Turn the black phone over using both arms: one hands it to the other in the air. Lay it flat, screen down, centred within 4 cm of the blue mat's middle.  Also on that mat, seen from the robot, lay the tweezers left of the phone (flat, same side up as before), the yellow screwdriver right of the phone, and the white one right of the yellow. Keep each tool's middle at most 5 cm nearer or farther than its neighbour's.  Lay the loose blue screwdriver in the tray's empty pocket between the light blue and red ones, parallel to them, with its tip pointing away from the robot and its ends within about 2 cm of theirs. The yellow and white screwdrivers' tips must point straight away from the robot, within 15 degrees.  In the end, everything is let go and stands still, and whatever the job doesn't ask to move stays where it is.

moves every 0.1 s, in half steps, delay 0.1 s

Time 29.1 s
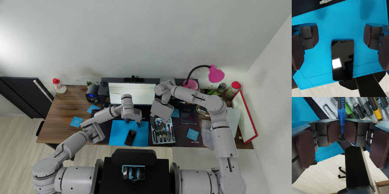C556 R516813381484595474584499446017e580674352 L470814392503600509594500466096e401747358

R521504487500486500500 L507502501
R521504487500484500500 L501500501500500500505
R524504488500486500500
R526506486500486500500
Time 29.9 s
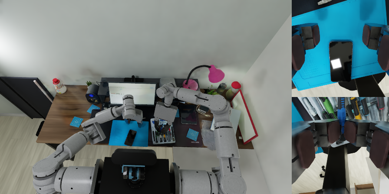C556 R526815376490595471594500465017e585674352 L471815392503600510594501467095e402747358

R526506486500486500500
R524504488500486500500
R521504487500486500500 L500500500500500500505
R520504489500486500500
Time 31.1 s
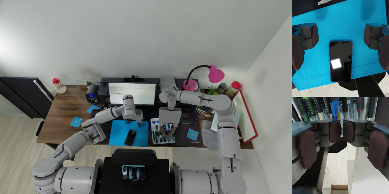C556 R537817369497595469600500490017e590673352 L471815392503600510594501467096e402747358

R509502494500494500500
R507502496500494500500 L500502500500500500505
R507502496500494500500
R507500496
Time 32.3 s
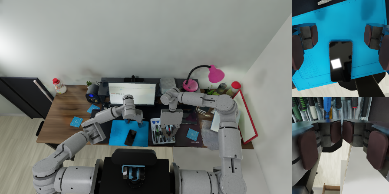C556 R541818367499595469600500499017e592672351 L471815392503600510594501467095e402747358

R504500499500496500500
R504502499 L500500500500500500505
R503502497
R503500497500496500500
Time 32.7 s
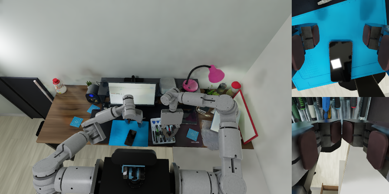C556 R542818366500595469600500501017e592672351 L471815392503600510594501467094e402747358

R506500497
hold
hold
hold
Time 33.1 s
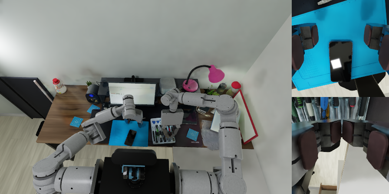C556 R543818366501595469600500502017e593672351 L471815392503600510594501467097e402747358

hold
L500500500500500500505
hold
hold
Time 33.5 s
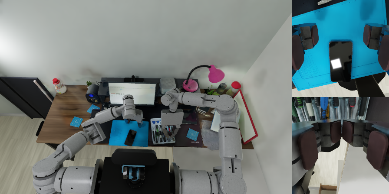C556 R543818366501595469600500502017e593672351 L471815392503600510594501467094e402747358

L500498500500500500506
hold
hold
L500500500500500500507
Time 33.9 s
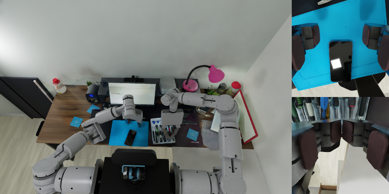C556 R543818366501595469600500502017e593672351 L471815392503600510594501467094e402747358

hold
hold
L500500500500500500505
hold
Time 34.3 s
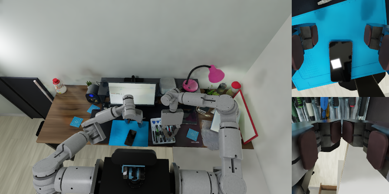C556 R543818366501595469600500502017e593672351 L471815392503600510594501467095e402747358

hold
hold
hold
hold
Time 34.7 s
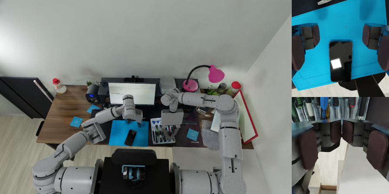C556 R543818366501595469600500502017e593672351 L471815392503600510594501467093e402747358

hold
hold
L500500500500500500505
hold
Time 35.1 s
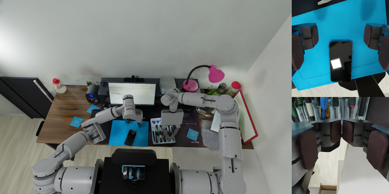C556 R543818366501595469600500502017e593672351 L471815392503600510594501467096e402747358

hold
L500500500500500500505
hold
hold
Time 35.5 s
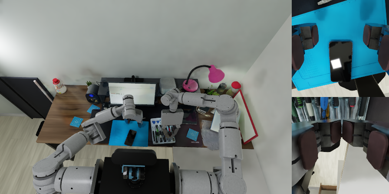C556 R543818366501595469600500502017e593672351 L471815392503600510594501467093e402747358

L500500500500500500507
hold
hold
L500500500500500500506
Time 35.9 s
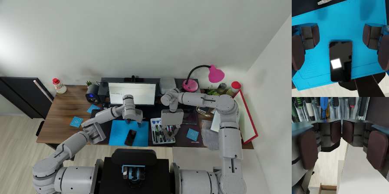C556 R543818366501595469600500502017e593672351 L471815392503600510594501467095e402747358

hold
hold
L500500500500500500505
hold
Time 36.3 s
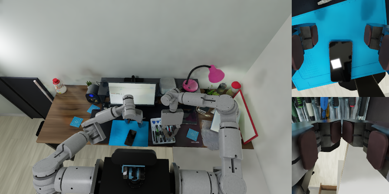C556 R543818366501595469600500502017e593672351 L471815392503600510594501467095e402747358

hold
hold
hold
hold
